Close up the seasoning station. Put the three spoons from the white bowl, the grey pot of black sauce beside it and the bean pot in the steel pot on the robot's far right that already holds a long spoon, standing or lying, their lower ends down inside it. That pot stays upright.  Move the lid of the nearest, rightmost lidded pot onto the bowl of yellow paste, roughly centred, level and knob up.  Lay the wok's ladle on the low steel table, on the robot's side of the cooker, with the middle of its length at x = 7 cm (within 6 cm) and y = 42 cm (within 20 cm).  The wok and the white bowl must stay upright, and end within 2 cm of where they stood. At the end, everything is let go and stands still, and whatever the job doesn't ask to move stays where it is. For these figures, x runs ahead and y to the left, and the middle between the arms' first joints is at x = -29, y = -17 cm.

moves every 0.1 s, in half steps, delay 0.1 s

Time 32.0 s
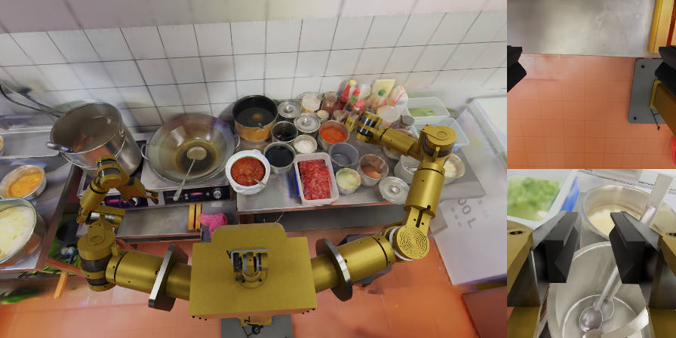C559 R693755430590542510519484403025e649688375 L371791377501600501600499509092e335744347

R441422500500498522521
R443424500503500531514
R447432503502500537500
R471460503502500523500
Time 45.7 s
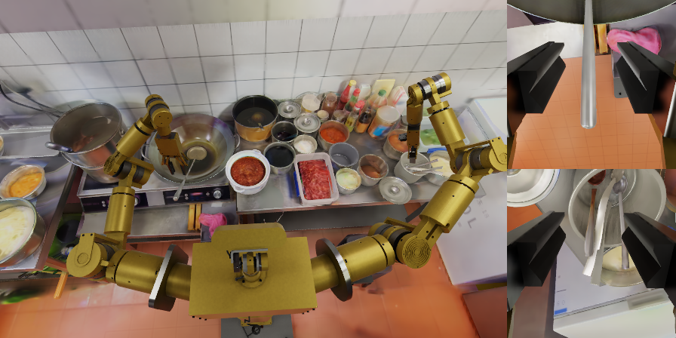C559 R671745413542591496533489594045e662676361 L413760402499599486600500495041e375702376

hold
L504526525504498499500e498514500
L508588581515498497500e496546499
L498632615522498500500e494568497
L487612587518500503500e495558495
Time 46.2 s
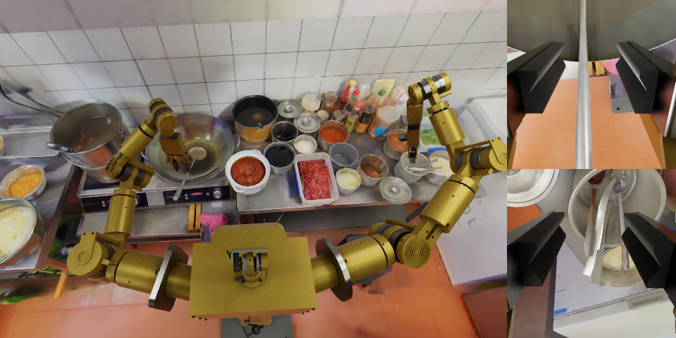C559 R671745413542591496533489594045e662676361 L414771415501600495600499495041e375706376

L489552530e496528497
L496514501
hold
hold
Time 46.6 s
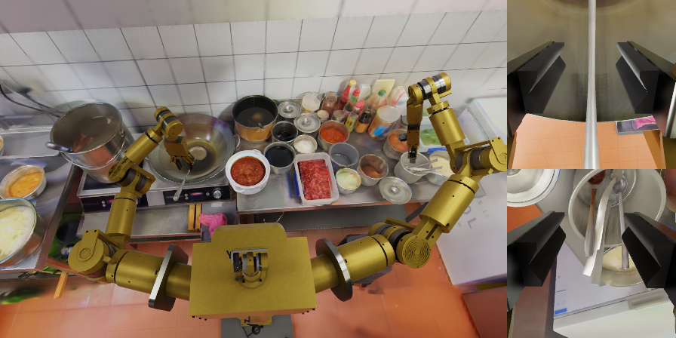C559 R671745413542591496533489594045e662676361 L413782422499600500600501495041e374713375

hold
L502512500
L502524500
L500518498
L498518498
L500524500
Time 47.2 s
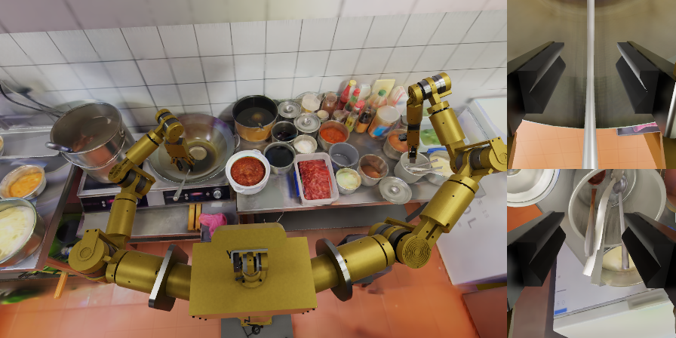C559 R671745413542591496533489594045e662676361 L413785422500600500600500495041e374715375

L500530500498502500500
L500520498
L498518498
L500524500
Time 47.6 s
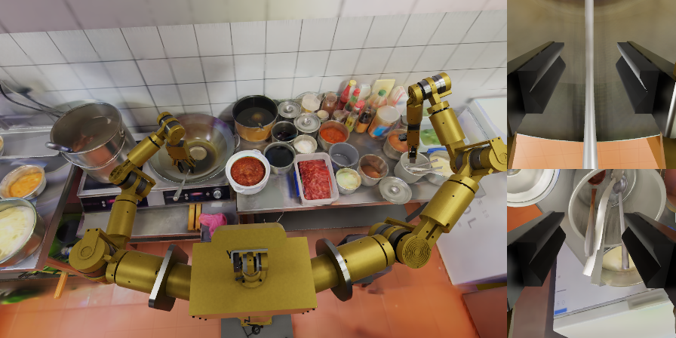C559 R671745413542591496533489594045e662676361 L413790422500600499600500494041e373718374

L498530498
L498520498
L498508498500500500460
L500500500500500500460
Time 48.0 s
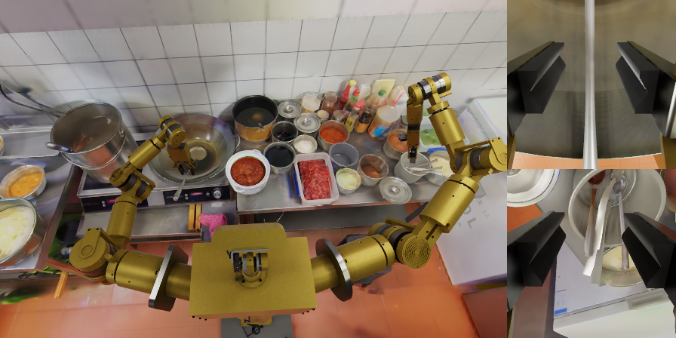C559 R671745413542591496533489594045e662676361 L413794422500600499600500494035e373720374

L500500500500500500471
L502500500500500500491
L500500500500500500491
L500500500500500500491
L491478492500506498491
L482454487503512496491
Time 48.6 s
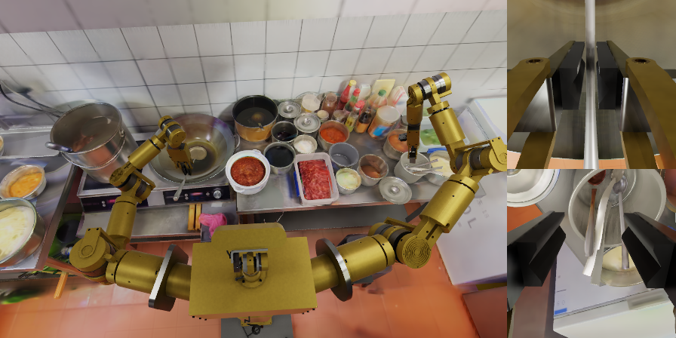C559 R671745413542591496533489594045e662676361 L413794422500600499600500493009e371720373

L465450480507524495491
L451456469507534493491
L445460466508534491491
L445460466508532491491
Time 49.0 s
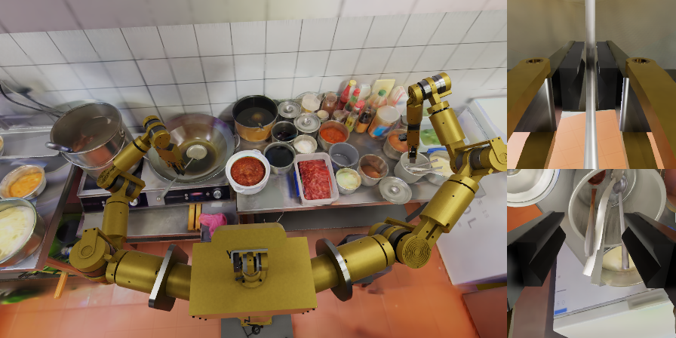C559 R671745413542591496533489594045e662676361 L406784416505600503596497472009e360719371

L443462464507534493491
L443462466509534494491
L445460466510532492491
L445460464508532491491
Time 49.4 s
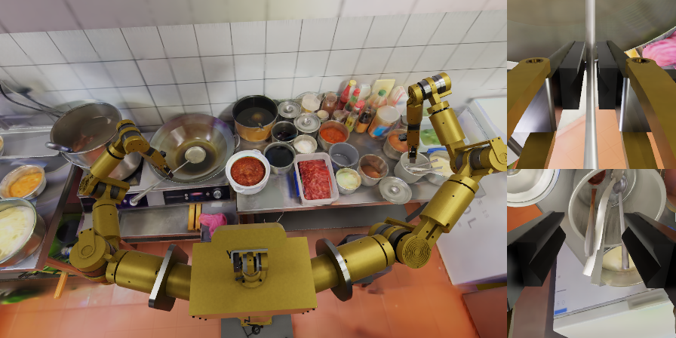C559 R671745413542591496533489594045e662676361 L395776408512599506584493447009e345720364

L445460464507534493491
L445460466507534493491
L445460466508532491491
L445458464508532491491
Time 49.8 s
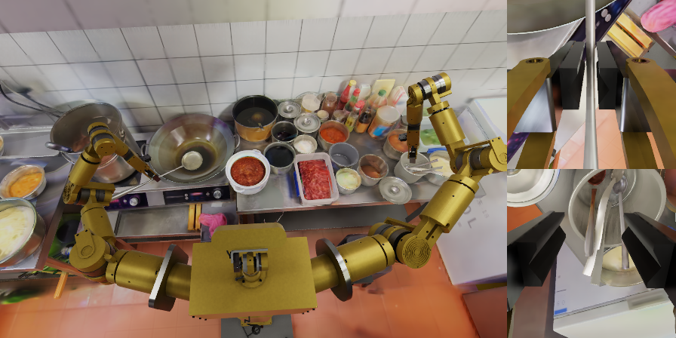C559 R671745413542591496533489594045e662676361 L384768400519598507566492425009e333719356

L445458466508532491491
L447458466508532491491
L447460464508532491491
L449458465510532492491
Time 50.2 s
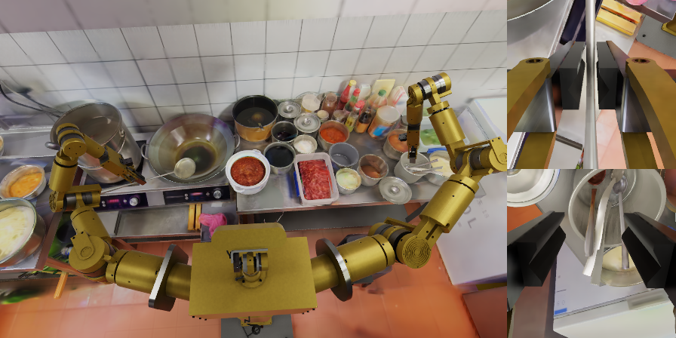C559 R671745413542591496533489594045e662676361 L373759392527596505542493410009e324717349

L447458464509532494491
L449458465508534491491e471474467
L449458465508534491491e471470467
L445458464508530491491
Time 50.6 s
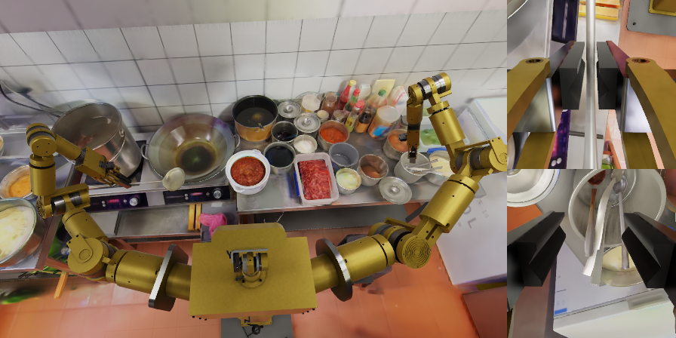C559 R671745413542591496533489594045e662676361 L362751383534594502515497401009e319714343

L471474483503516494491
L494490499
hold
hold
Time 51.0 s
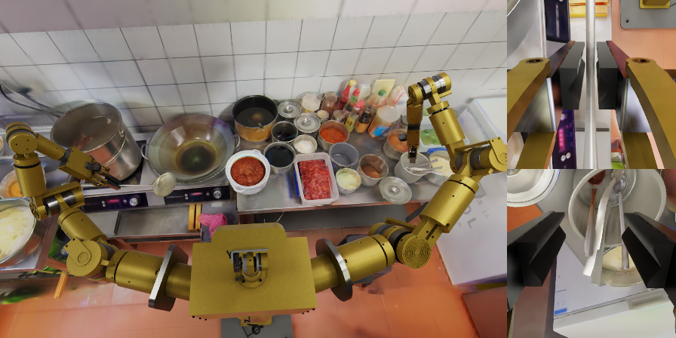C559 R671745413542591496533489594045e662676361 L356746380537593500505499400009e317712341

hold
L500506502e497502495
L499520506e489502482
L495538507500502500491e478504464
L483560505e471504446
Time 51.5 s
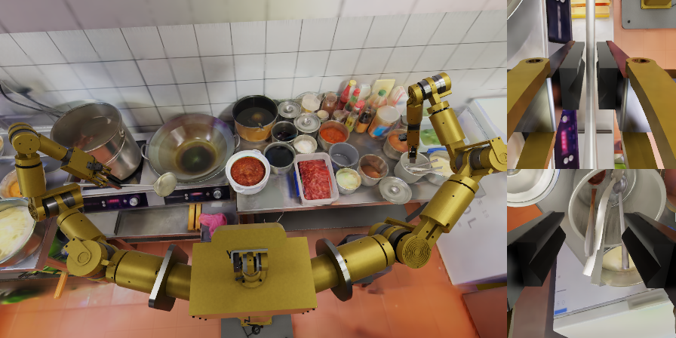C559 R671745413542591496533489594045e662676361 L357749381538593501503499400009e315712338

L473582503e465504431
L462602497498498500491e465502421
L452616485e466500415
L444622472e472496416
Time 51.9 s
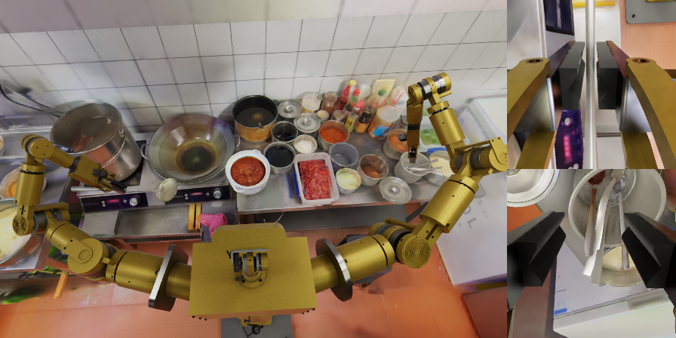C559 R671745413542591496533489594045e662676361 L352767383538592501501501400009e309712325

L439622463e477492421
L437616452496496501491e482490428
L444600450496496501491e487490437
L455576454498496502491e492492452
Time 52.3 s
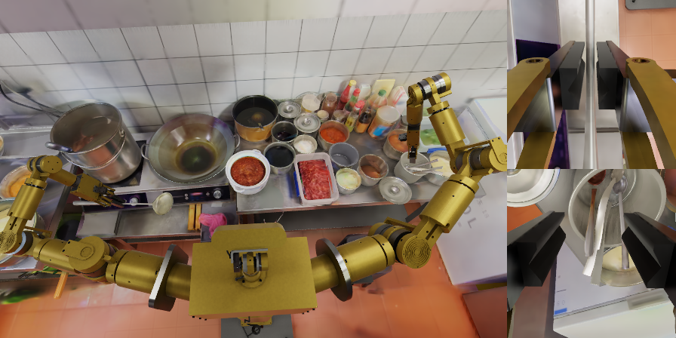C559 R671745413542591496533489594045e662676361 L341791376538592501502500400009e304711310

L471546467e495494469
L487518483e498498487
L497504495
hold
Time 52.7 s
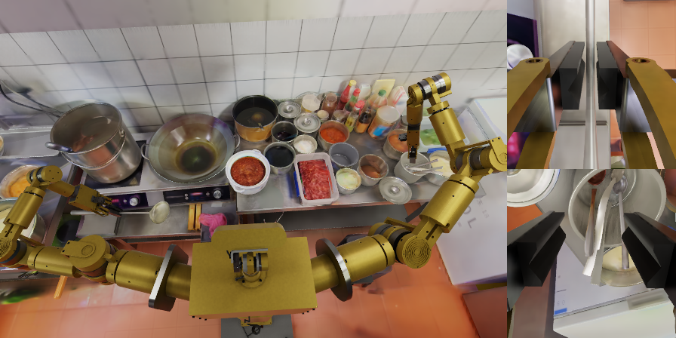C559 R671745413542591496533489594045e662676361 L336800371538593500503499400009e303710304

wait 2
L505514507e500500510
L515556519499502496491e505502529
L516610525497502493491e509508550
L503654517e514518561
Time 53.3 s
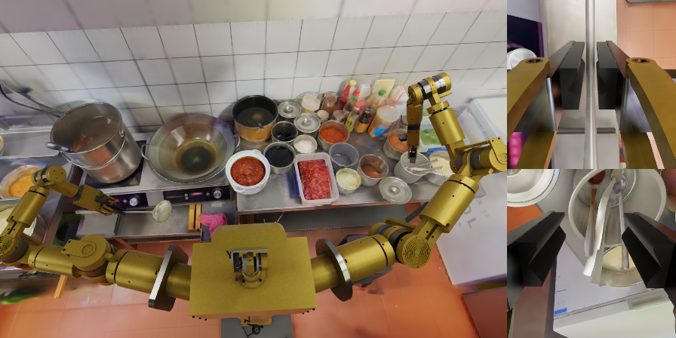C559 R671745413542591496533489594045e662676361 L338808375540592501502501400009e304710307

L486672498496498501491e516530558
L472660473495498507491e517536544
L476614465495498507491e512528526
L492546476e504512511
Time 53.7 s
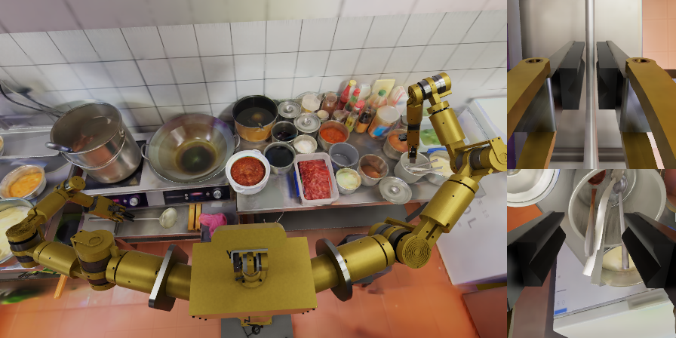C559 R671745413542591496533489594045e662676361 L335839375538592501503500400009e307715318

L497510491
hold
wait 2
L501512506
L500522510
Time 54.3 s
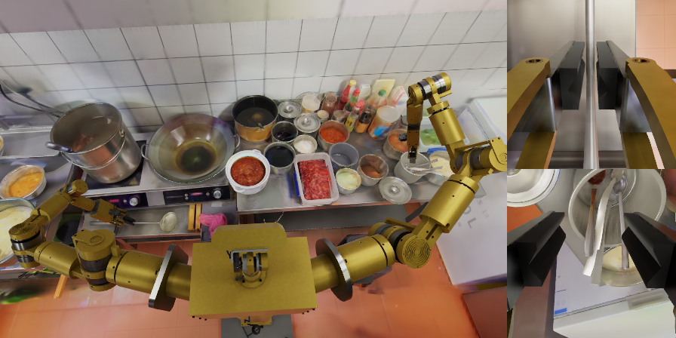C559 R671745413542591496533489594045e662676361 L334843374538593501504499400009e307716319

L501516504
L502518500
L502524502
L502516500498500502521
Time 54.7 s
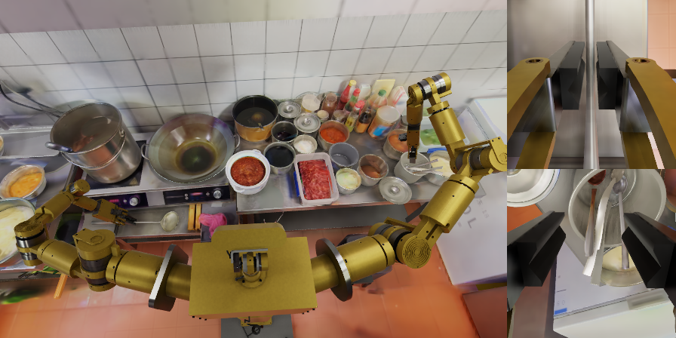C559 R671745413542591496533489594045e662676361 L334847376538593501504500400009e309718321

L500504498498500502521
L502500500500500500518
hold
hold
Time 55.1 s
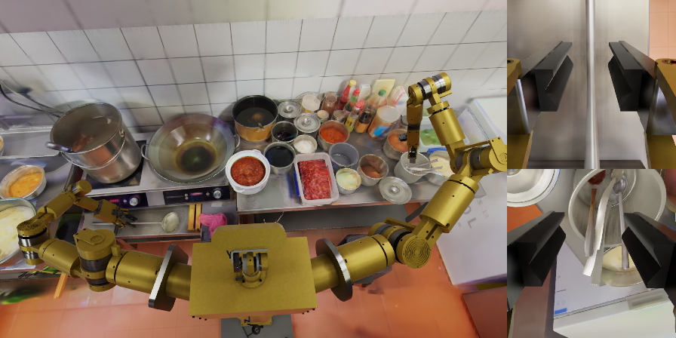C559 R671745413542591496533489594045e662676361 L334848375537593500504499400029e309719322

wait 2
L500472500
L500446500
L498422500502500498521
L499406496502500498521
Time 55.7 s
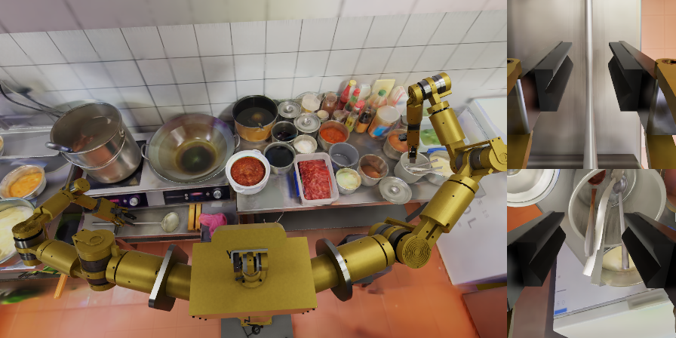C559 R671745413542591496533489594045e662676361 L335841375538593499504498400032e308716319

L497400495502500500513
L499400494
L498442500
L499484504
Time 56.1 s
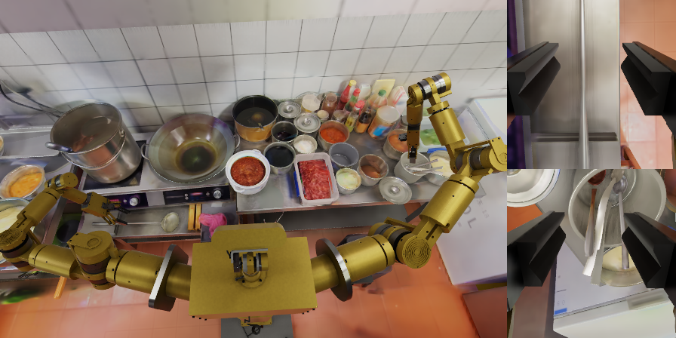C559 R671745413542591496533489594045e662676361 L335822373538593500504498400049e305711311

hold
hold
hold
hold
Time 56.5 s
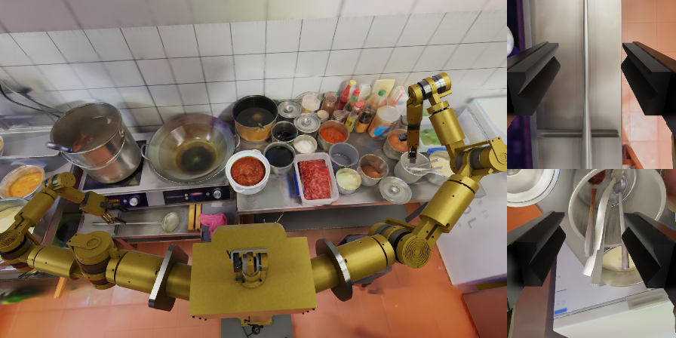C559 R671745413542591496533489594045e662676361 L334820373538593501504499400049e304710310

hold
hold
hold
hold
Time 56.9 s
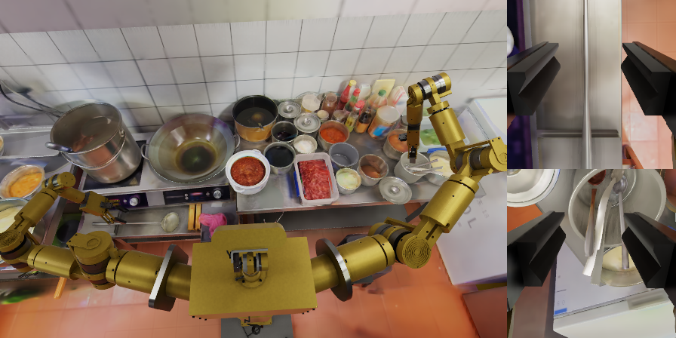C559 R671745413542591496533489594045e662676361 L334820373538593501504499400049e304710310

hold
hold
hold
hold
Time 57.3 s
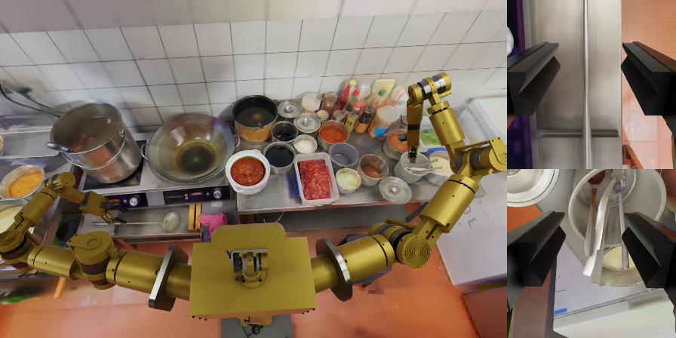C559 R671745413542591496533489594045e662676361 L334820373538593501504499400049e304710310

done
